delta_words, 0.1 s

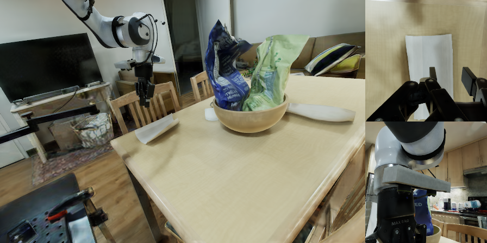R -208 237 728, -20 96 -18, -64 2 77, 40. Camera 388, -7 43 90, 99 16 0

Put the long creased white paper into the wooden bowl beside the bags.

R left 8 down 27 away 55 tipnear 1 ccw 1 tipleft 2 close 1
